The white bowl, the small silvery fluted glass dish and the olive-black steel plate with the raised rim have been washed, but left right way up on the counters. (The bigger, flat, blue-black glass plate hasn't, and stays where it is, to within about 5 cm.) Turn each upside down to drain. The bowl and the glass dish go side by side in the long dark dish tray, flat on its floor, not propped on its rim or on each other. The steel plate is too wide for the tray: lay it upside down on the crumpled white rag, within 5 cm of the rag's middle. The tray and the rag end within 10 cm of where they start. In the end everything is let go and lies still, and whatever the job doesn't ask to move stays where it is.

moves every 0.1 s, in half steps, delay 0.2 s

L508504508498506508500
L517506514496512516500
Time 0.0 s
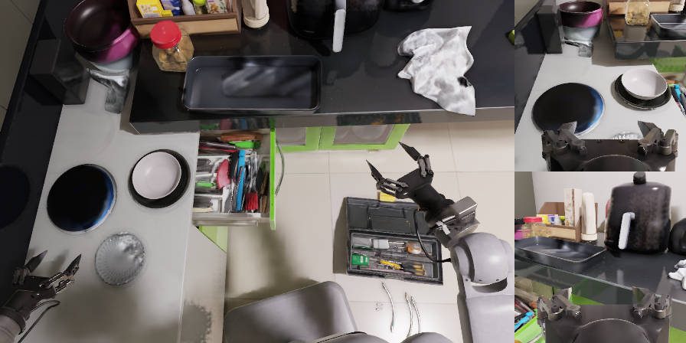C568 R554704339455525586588497547088e598719190 L365710285510560579599497489088e386665140

L533510526494520523492
L540512530494522527492e473460528
L546514533493526529489e469456534
L542518531493526531493
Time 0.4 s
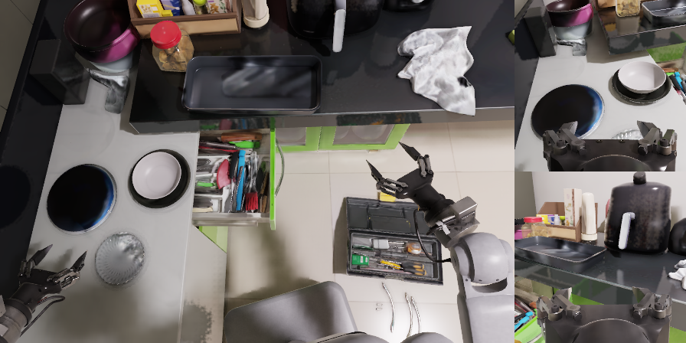C568 R554704339455525586588497547088e598719190 L369712290510564576597512478082e383662144

L542516531493526529491
L544514531494528527494
L544514533494528527491
L542514532492528527494
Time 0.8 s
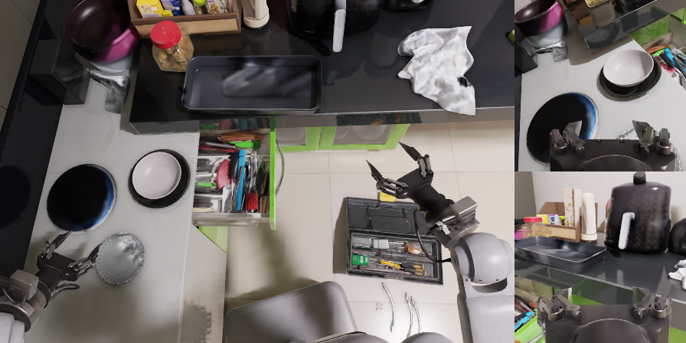C568 R554704339455525586588497547088e598719190 L377715296509570571586531460071e377657152

L544514531492528525491
L542514532492528525494
L542516531492530525491
L542514532492530525493
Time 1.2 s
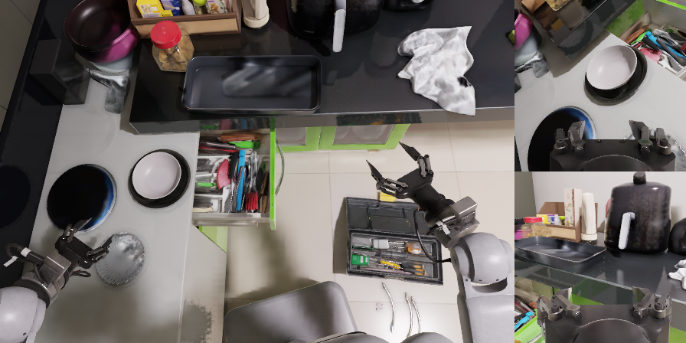C568 R554704339455525586588497547088e598719190 L384718302508575566569544442062e371655163

L540514532492530525491
L540514532493530523494
L540514532493530523491
L538514532493530523493
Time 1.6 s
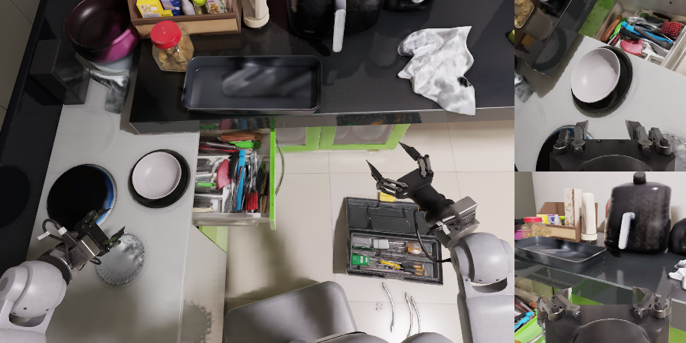C568 R554704339455525586588497547088e598719190 L392721309507580560546551427052e366655176

L537514534493530521491
L535516533493532521494
L526524529493530521491
L515526524494526517494
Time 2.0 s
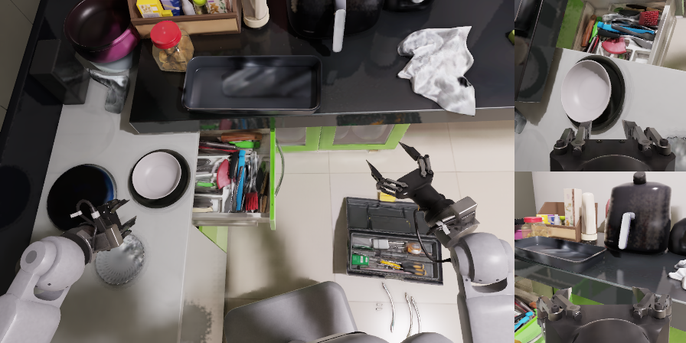C568 R554704339455525586588497547088e598719190 L400724315507584554520552417042e363654189

L508524518493520513500
L501522513494514509494
L502518511496512507494
L498516508497508505495
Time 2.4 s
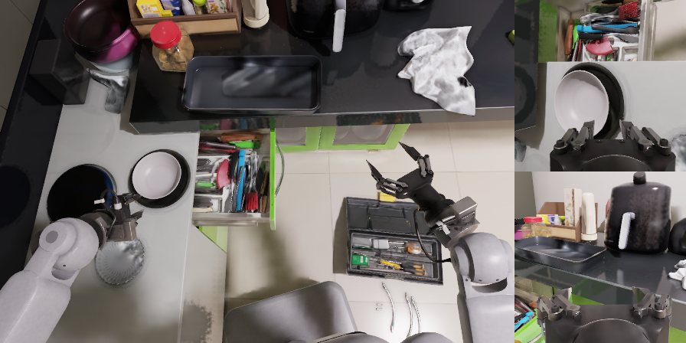C568 R554704339455525586588497547088e598719190 L402728319506586550503550413035e363653198

L501516506497508505500
L499516504497508505500
L501518504497508505500
L499516504497508503500
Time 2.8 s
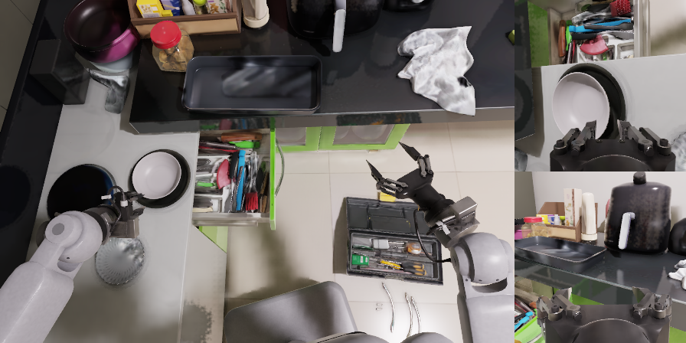C568 R554704339455525586588497547088e598719190 L402730321506588548495548413030e363653202

L500512502498506501500
L498506500
L500504498
L500504498
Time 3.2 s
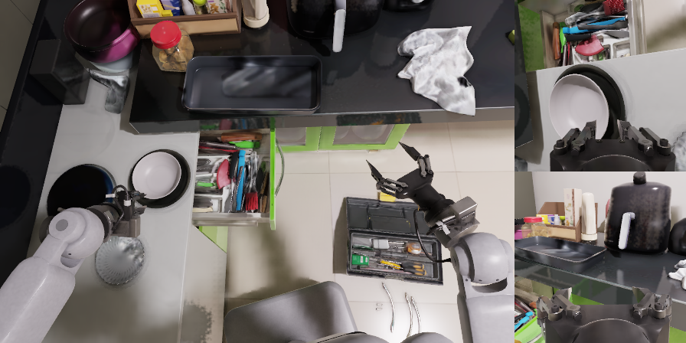C568 R554704339455525586588497547088e598719190 L402732322506588547489547412030e363653203

hold
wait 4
L501524513
L502548525
L502556525
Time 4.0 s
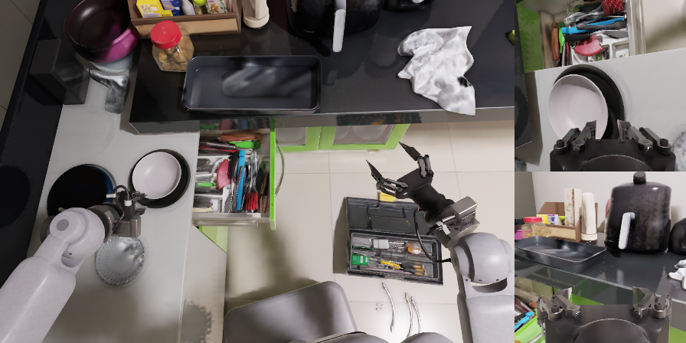C568 R554704339455525586588497547088e598719190 L402734322506588547489547412030e363654205

L499550520
L500538518
L501530515
L500516510502498500470
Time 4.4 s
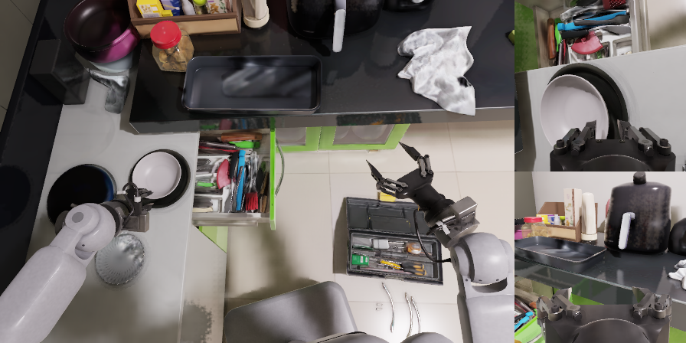C568 R554704339455525586588497547088e598719190 L403743326506588546489547412030e363655210

L497506503502498500470
L498500501500500500481
Le501490502
hold
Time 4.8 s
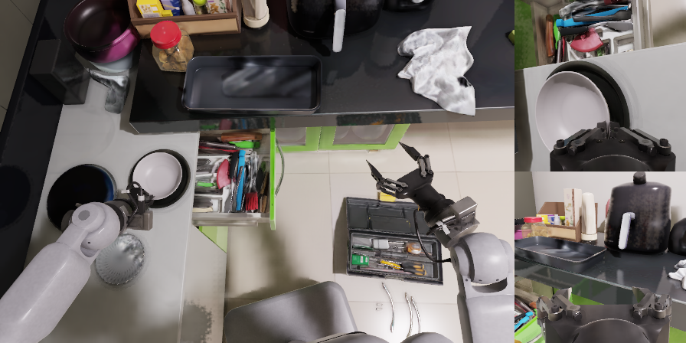C568 R554704339455525586588497547088e598719190 L403746328506588547489547412002e364656212

hold
L500484500
L500468500
L501440502
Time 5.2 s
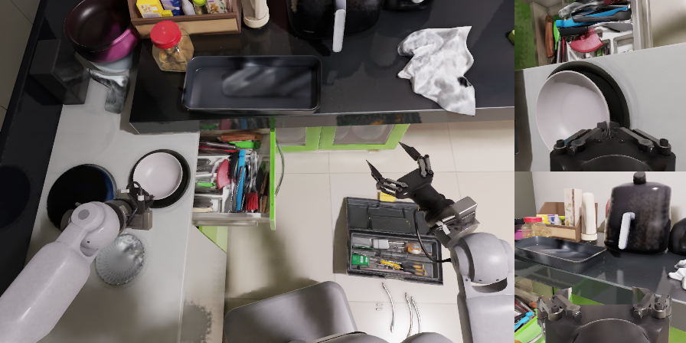C568 R554704339455525586588497547088e598719190 L403746327506589546489546412002e364655212

L502420509
L502408511
L500404510
L500434510
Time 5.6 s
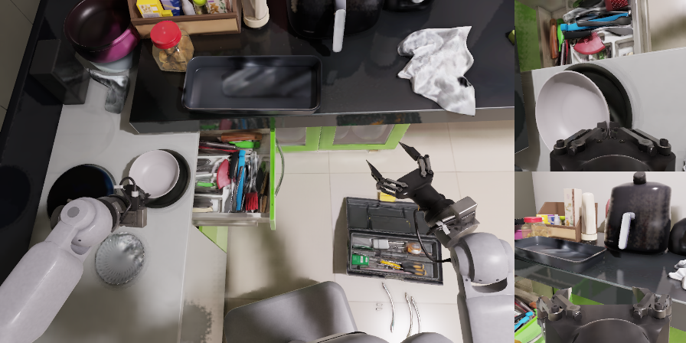C568 R554704339455525586588497547088e598719190 L403734327506589545489545411002e364653211

L500468510
L501494502
L501494502
L501494502
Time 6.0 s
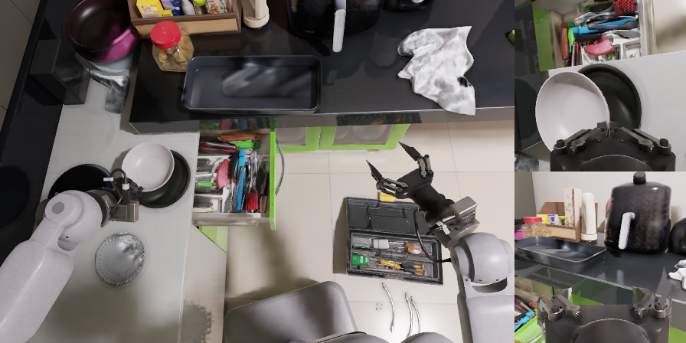C568 R554704339455525586588497547088e598719190 L403727327506589546489546412002e364651210

L500494502
L500496502
hold
hold
hold
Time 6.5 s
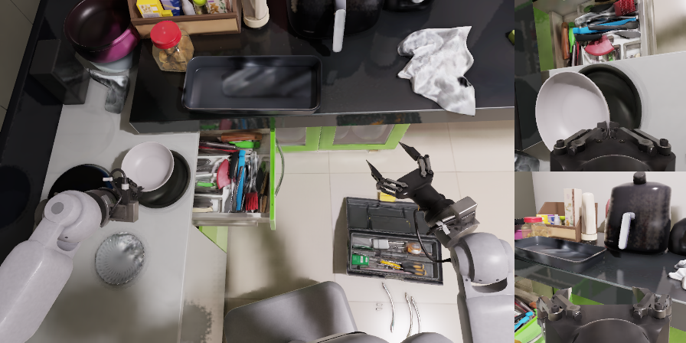C568 R554704339455525586588497547088e598719190 L403726328506588546490547412002e363650209

hold
L505492503503508503499
L511484505506518508499
L517474506510526511499
L523468507512532511499
L523466507513534513499
L521464507515534514499
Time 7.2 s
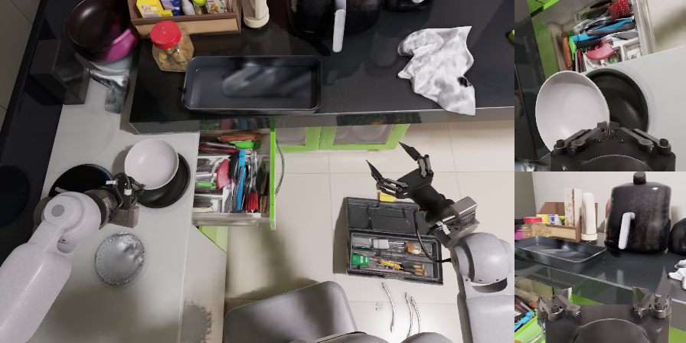C568 R554704339455525586588497547088e598719190 L406722329509586550471551419002e363650208

L523464507515534514499
L523464507515532514499
L525464508515532514499
L523464507515532514499
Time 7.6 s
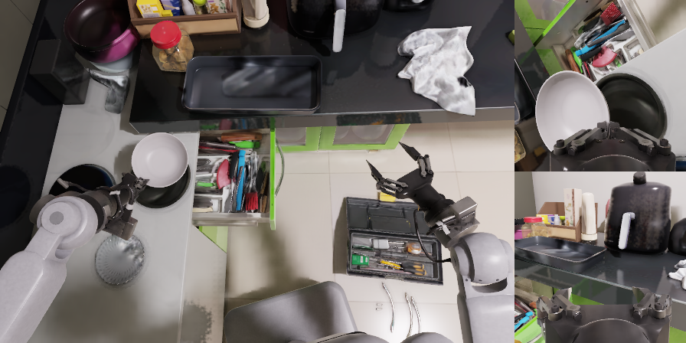C568 R554704339455525586588497547088e598719190 L410716330513582556450554432002e363649206

L522464509517532514499
L522462509517532516499
L523464507517532516499
L522462509517530514499
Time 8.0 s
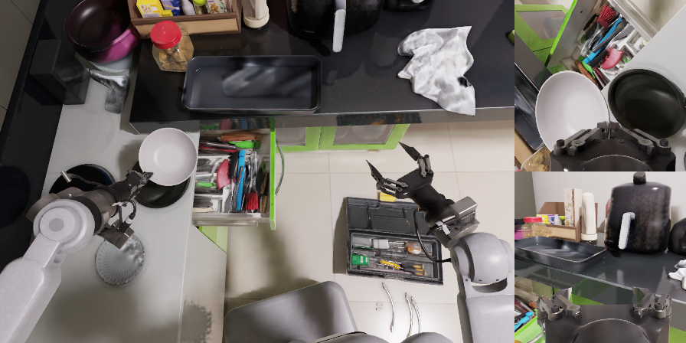C568 R554704339455525586588497547088e598719190 L415709332518577561430554453002e363649204

L521464507517530514499
L523462507519530515499
L524464510519530517499
L528466513519530517499
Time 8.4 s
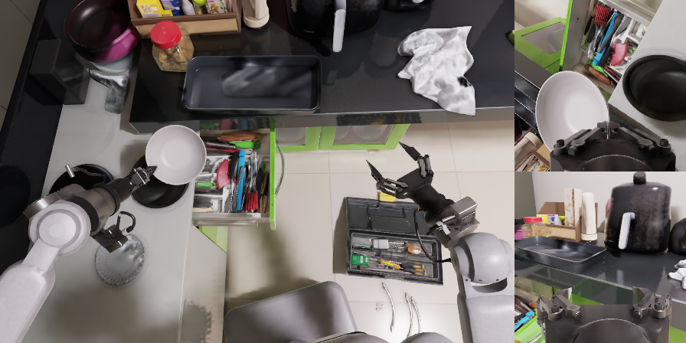C568 R554704339455525586588497547088e598719190 L420701334525571566415548481002e363649202

L534470520519530515499
L539476526519528515499
L541482528521528515499
L543484529521528517499
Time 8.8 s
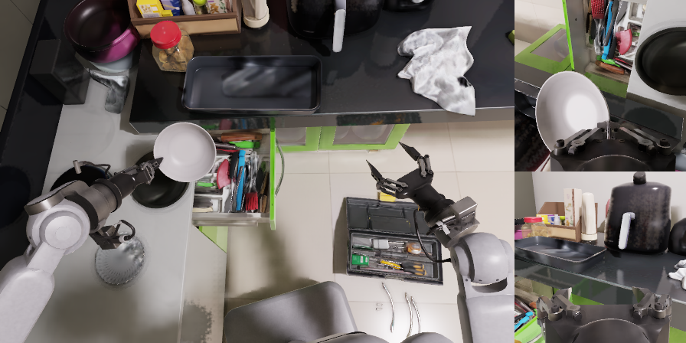C568 R554704339455525586588497547088e598719190 L427695338532565569408538507002e363648204

L543484529519526517499e505482530
L546482531521528515499e507478532
L542480532523526516499
L540482532523524516499
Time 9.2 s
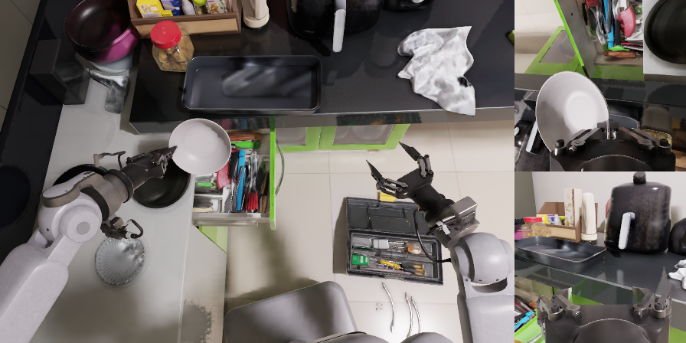C568 R554704339455525586588497547088e598719190 L437691343540558571408524532002e364647210

L544480531523526516499
L544484531523526516499
L542484532523524516499
L542484532525524516499e512484538
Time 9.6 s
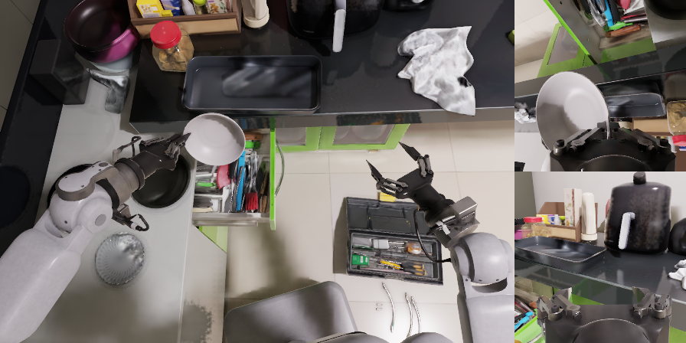C568 R554704339455525586588497547088e598719190 L446687349547551572414506551002e365644217

L544482533525524516499e514484538
L542482532525522516499
L543478535527522515499
L544482533527522515499
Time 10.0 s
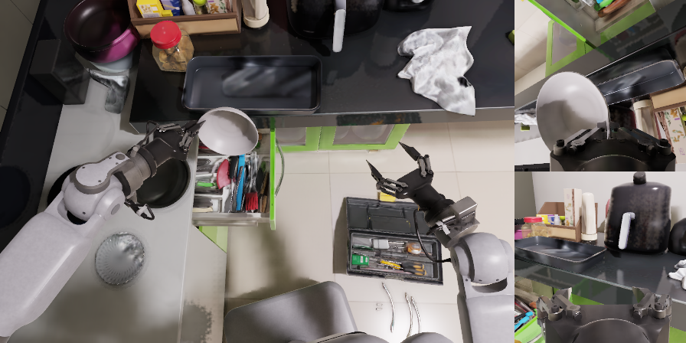C568 R554704339455525586588497547088e598719190 L455683356554544572425486565002e368642224

L544484533527522515499
L546482533527522515499
L545482535529520515499
L543482535530520513499
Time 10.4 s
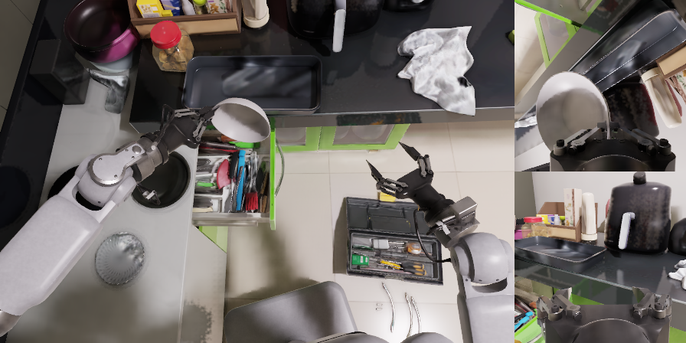C568 R554704339455525586588497547088e598719190 L465679362561536570440464571002e371641232

L543488535530518513499
L540492538530518513499
L540498538530518511499
L535502541530516511499
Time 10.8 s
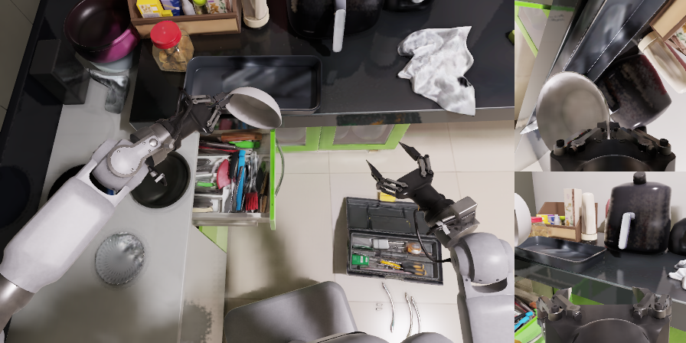C568 R554704339455525586588497547088e598719190 L473675367567529568454445569002e374641240

L533506543532516512499e534502549
L535504543532516512499e535504551
L533506545532514512499
L535504545535514510499
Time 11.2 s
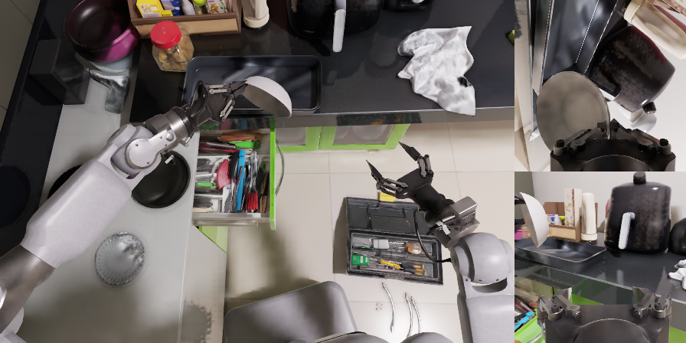C568 R554704339455525586588497547088e598719190 L483676375575520563471424558002e381642251

L535506543535514510499
L535506545533512508499
L535504545535510506499
L535506543535512506499
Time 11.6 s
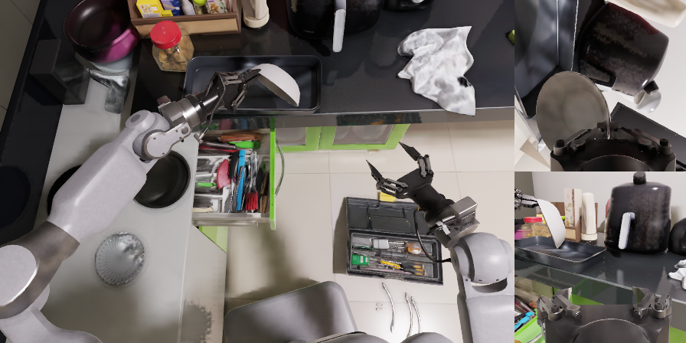C568 R554704339455525586588497547088e598719190 L491676383581511558483410540002e390646261

L533506541532510505499
L524502539528506505499e556502542
L519500531522504503499e553490535
L510502519511502505499
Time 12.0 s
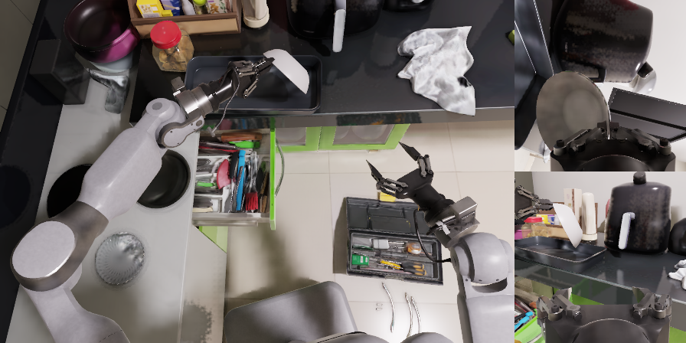C568 R554704339455525586588497547088e598719190 L498677390585501553490402518002e399650270

L506498516510502502499
L509494514514504501499
L511498513513502499499e540484522
L510504511510502502499e539482519
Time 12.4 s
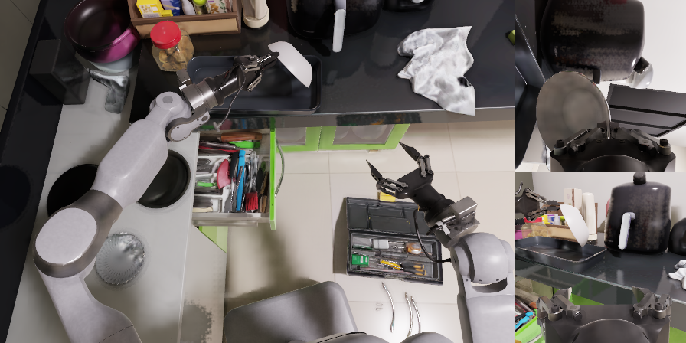C568 R554704339455525586588497547088e598719190 L501677393586498551493401509002e406648274

L507500512510502502499
L507496514510502500499
L507496512510502500499
L507500506506504501499
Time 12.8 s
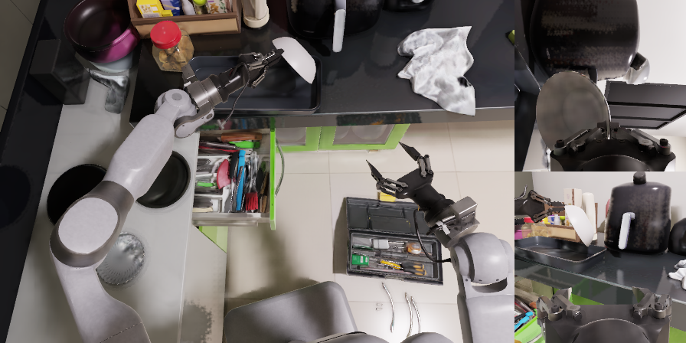C568 R554704339455525586588497547088e598719190 L503677396587496550494400503002e412647277

L501496504
L497494503
L500494502
L500494500
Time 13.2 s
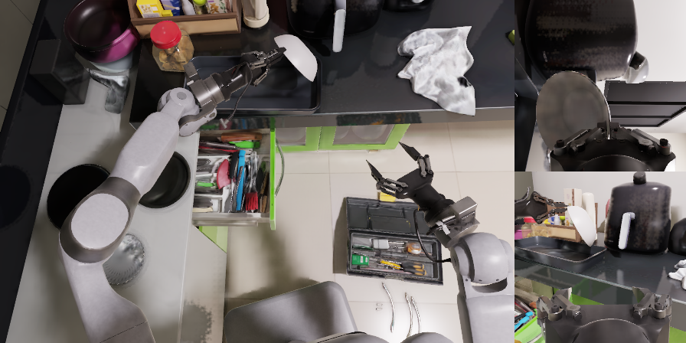C568 R554704339455525586588497547088e598719190 L504678396587496550495400500002e415646279

L500494500
hold
hold
hold
hold
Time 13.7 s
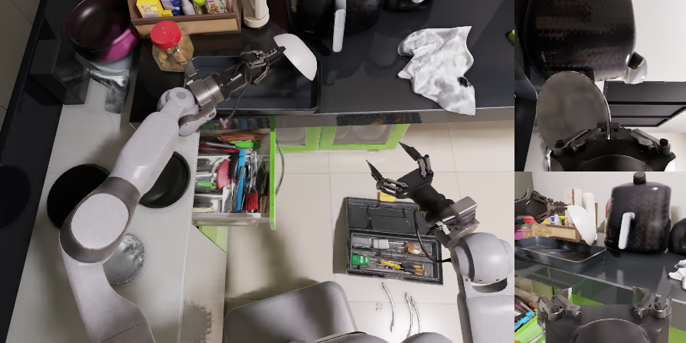C568 R554704339455525586588497547088e598719190 L504677396587495550495400500002e416647279

hold
L501524502498500500499
L503548505496500499499
L503564503494500499499
L503562503494500499499
L501544504
L500534502
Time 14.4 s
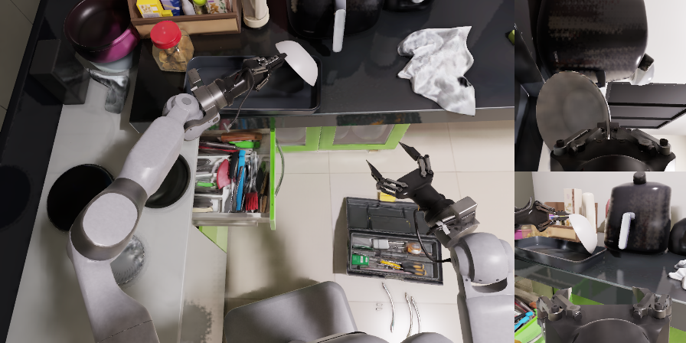C568 R554704339455525586588497547088e598719190 L504687397586496550494400502002e417651280

L494514499498502500514
L490502498497502503512
L483500494494502509517
L480506489492502517509
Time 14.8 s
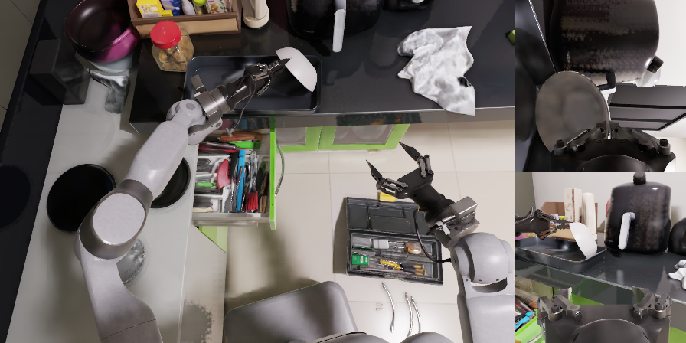C568 R554704339455525586588497547088e598719190 L504690397586497551494400504012e417652280

L477510486489502522517
L477512484488502526513
L477514484487502528522
L481518485487502530515
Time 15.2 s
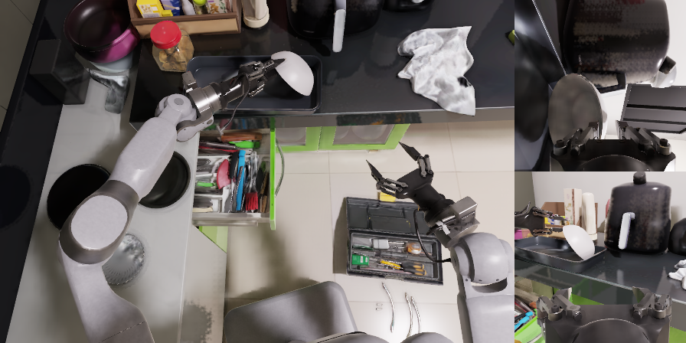C568 R554704339455525586588497547088e598719190 L500692395586511550507401510027e413647278

L486520489486500532523e506452493
L490522491486500532516e515456497
L493530494486502532523
L497536497484502531515
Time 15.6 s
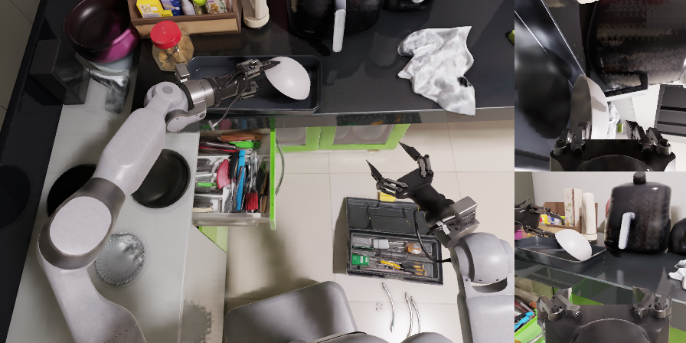C568 R554704339455525586588497547088e598719190 L496696393580537547530407521056e412639276

L504536501485500529522
L509534504487500530515e541498518
L505540503487502528513
L505534505489500522506
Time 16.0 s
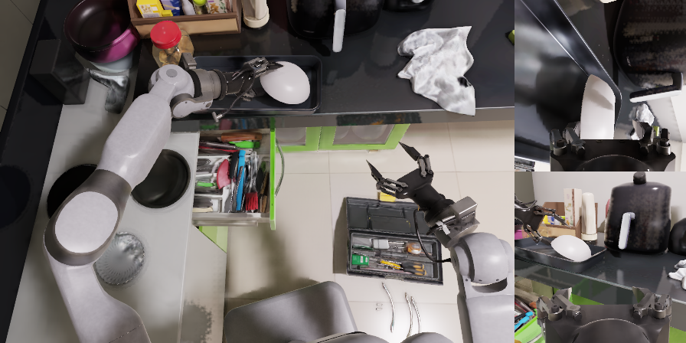C568 R554704339455525586588497547088e598719190 L496705392570559541550419530082e418637278

L503538503490500518500e531522516
L504536501491502519500
L495520497496500509500
L487504493
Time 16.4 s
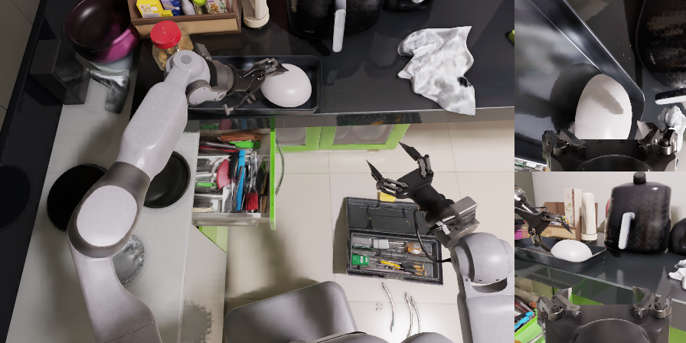C568 R554704339455525586588497547088e598719190 L496712393560571536563430535087e423640281

L478498491e488478491
L480494489e492474492
L477490486
L477484486
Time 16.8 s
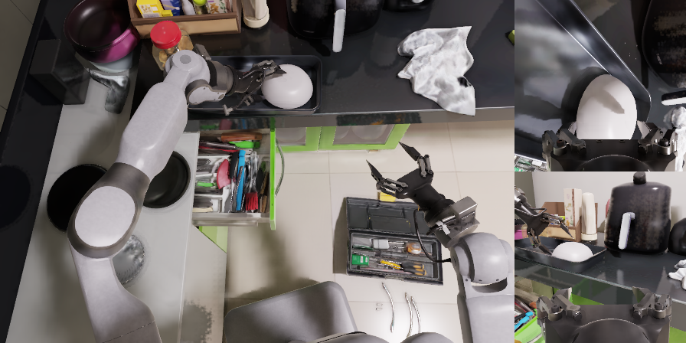C568 R554704339455525586588497547088e598719190 L494711392560571536562430535087e421639280

L475472486
L471466483
L480478487
L493494494
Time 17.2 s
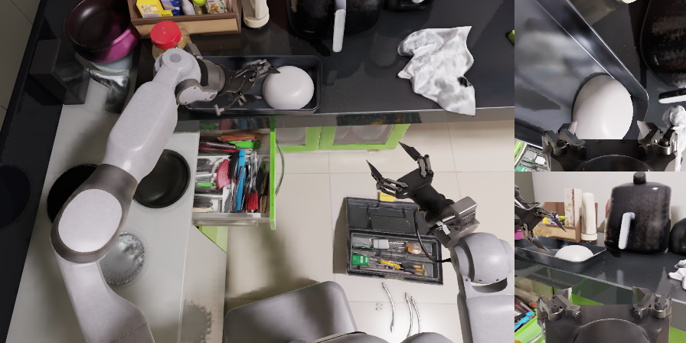C568 R554704339455525586588497547088e598719190 L489705389560571536562430535087e418635278

L501508494
L499508496
L499508496
L497508495
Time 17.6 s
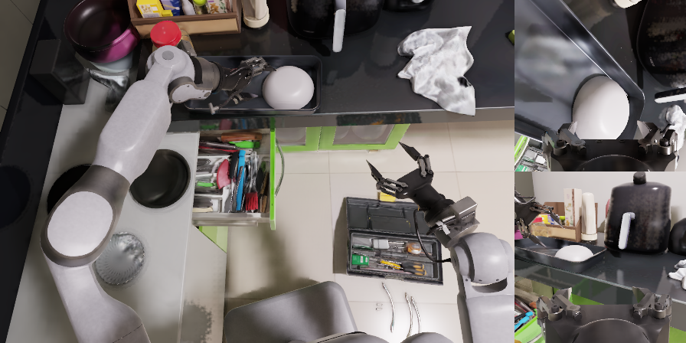C568 R554704339455525586588497547088e598719190 L489703389560571536562430535087e417634277

L499508496
L499504498
hold
hold
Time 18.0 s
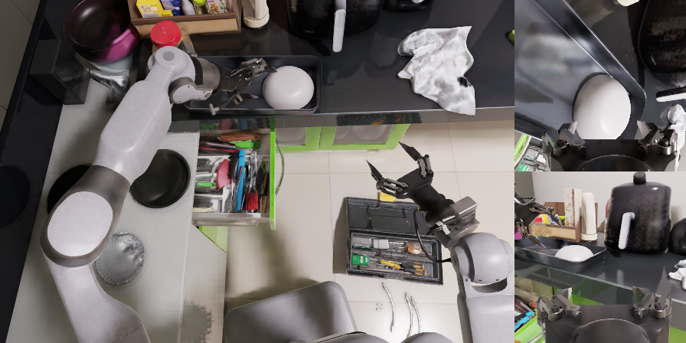C568 R554704339455525586588497547088e598719190 L489704388560572536563430535087e416633276

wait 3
L487482493
L475464486500496500500
L458446478500490498500
L454444467503490497500
L453468454503488497494
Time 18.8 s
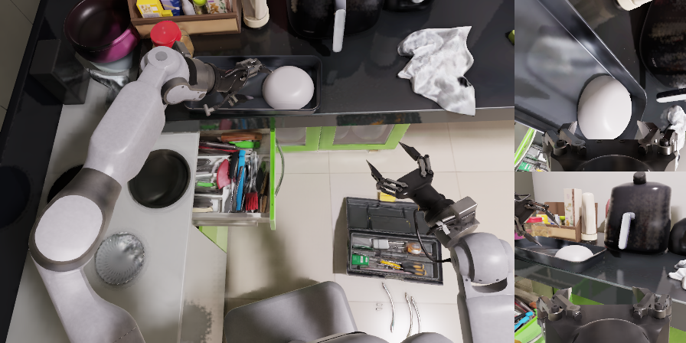C568 R554704339455525586588497547088e598719190 L484699386558572538561430538087e411630272

L457490449503486497494
L460506441501486496493e453452439
L460506443503486497500e461450439
L454508444502486499494
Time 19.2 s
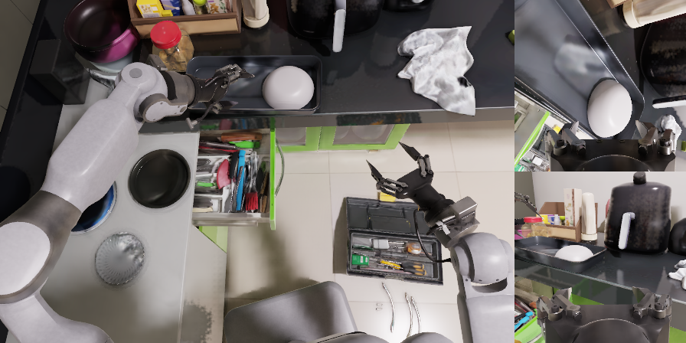C568 R554704339455525586588497547088e598719190 L474696377556569546554428543081e399623261

L454510444500486498500
L456508444503486497494e469466439
L460504445503486497500e477460439
L454508444502486499494
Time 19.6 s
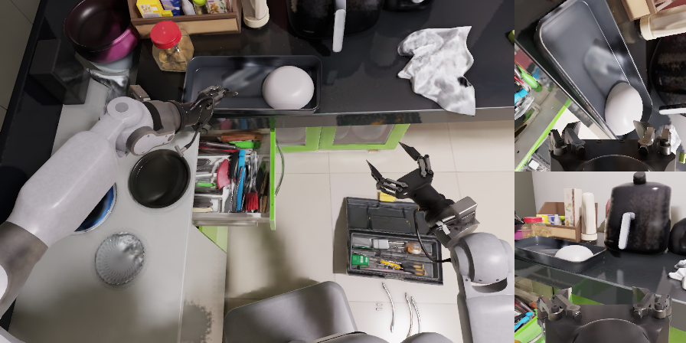C568 R554704339455525586588497547088e598719190 L464697367552567553548425547075e390617249

L455506446502486499500
L455508446503484497494e477476439
L457504447503484497500e486470439
L454510444502486499495
